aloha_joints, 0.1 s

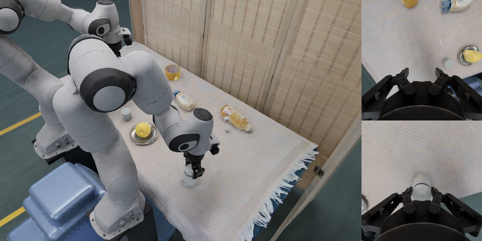R joints -18 -10 -1 -171 0 156 -45, 273 -343 73, -10 3 -99, -32 -95 0, 55. L joints 8 -22 -2 -154 -1 133 -17, 383 294 218, 0 0 -100, -35 -94 0, 78. Camera -188 -752 1057, 47 48 -74, 72 -70 0
[0.146, -0.375, -0.029, -2.696, -0.017, 2.316, -0.296, 0.91, -0.310, -0.172, -0.015, -2.993, -0.006, 2.720, -0.782, 0.65]

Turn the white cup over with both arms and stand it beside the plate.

[0.146, -0.375, -0.029, -2.696, -0.017, 2.316, -0.296, 0.92, -0.311, -0.303, -0.015, -2.984, -0.007, 2.569, -0.782, 0.65]
